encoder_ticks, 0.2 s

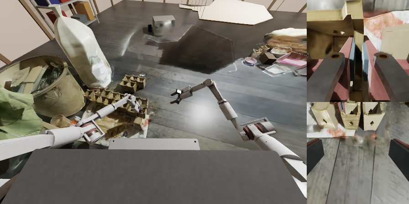R joints 138 -69 -122 -60 75 80 -68, 624 -146 338, 10 66 -74, 99 -15 0, 77. L joints -116 -92 136 -51 -34 62 68, 597 126 111, 0 -30 -95, -99 15 -5, 6. Torso joints 109. Base. Camera 117 0 1046, 56 1 -83, 1 -100 0
3615,1258,659,1368,2906,2956,1273,77,725,999,3590,1466,1664,2759,2821,6,109,0,0,2048

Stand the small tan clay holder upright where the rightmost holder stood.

3615,1258,659,1368,2906,2956,1273,78,723,997,3590,1473,1662,2754,2827,0,109,0,0,2048
